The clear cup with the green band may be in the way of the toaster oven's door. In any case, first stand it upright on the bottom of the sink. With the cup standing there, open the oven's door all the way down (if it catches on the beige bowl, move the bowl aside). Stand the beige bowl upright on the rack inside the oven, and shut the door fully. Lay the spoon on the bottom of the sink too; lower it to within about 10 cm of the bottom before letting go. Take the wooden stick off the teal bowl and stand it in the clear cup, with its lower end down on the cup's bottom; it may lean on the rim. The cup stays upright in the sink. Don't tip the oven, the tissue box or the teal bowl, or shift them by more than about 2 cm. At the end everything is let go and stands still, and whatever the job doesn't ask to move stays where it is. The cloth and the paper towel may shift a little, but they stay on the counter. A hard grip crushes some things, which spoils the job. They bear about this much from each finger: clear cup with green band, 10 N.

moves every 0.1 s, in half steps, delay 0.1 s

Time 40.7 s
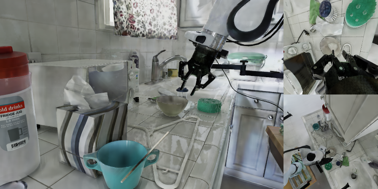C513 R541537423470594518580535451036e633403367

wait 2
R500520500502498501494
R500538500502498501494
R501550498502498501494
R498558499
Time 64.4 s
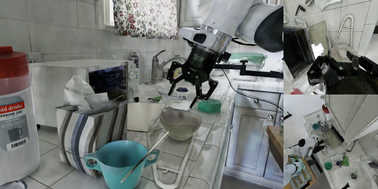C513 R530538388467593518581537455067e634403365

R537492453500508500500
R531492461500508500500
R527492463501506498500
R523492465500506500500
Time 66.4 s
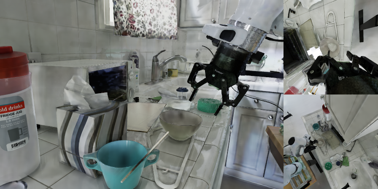C513 R540537373470593520578536448067e647403359

R498498503
R498498503
R498500503
R498500503
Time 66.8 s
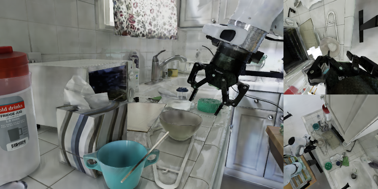C513 R540537373470593520578536449067e647403359

hold
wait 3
R497522500500502500462
R496540499500502500462
R495552496500502500465
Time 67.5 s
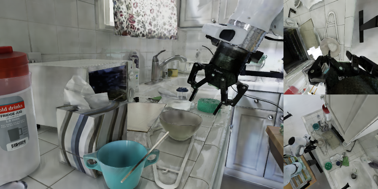C513 R540538375471593521578536449055e645403359

R490558490497500500475
R488546486494500501484
R486540485494500501492
R486534485493500503500
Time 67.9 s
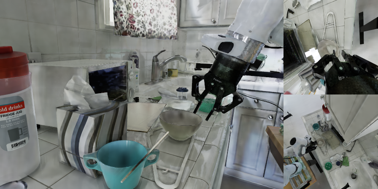C513 R541543375471593522578536449030e639403358

R486532485493500503500
R489532485493500503500
R489532485493500503500
R490532483493500503500
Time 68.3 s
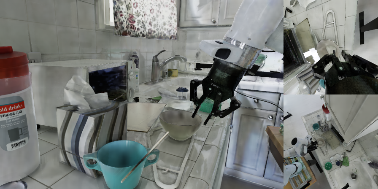C513 R540546376471593523578536450029e634403359

R490530483493500503500
R491524481492500501500
R492518480492500501500
R492512480492500501500
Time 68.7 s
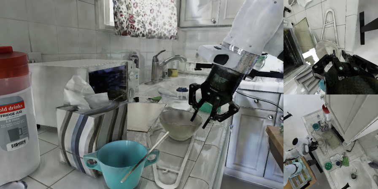C513 R539549376472593523578536449029e629404361

R494510481493500503500
R496508482493500503500
R498508482493500503500
R499508484493500503500
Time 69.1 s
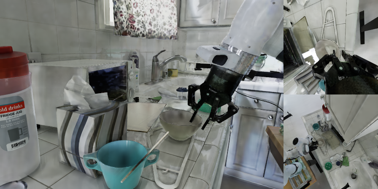C513 R539549375471593522578536449029e628404362

R500506490
R499504494
hold
hold
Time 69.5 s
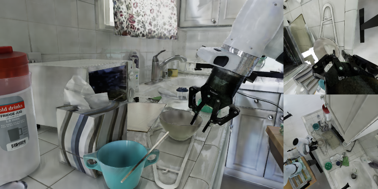C513 R539550373471594520578535448029e627404362

hold
hold
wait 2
R500498503502500501470
R500498503502500501470
